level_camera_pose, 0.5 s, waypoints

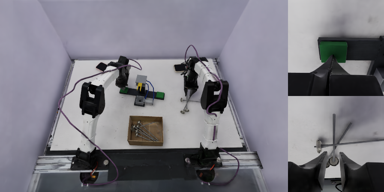R 285 868 563, 1 100 -4, 99 -1 -13, 26. L -142 884 622, 5 95 30, 99 0 -17, 0. Camera 926, 0 85 53, 100 0 0
R571717391501600496599499487026 L465721406505595530599500483000

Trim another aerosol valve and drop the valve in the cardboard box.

R572724393501600499599499488024 L465728407505596529599500483000
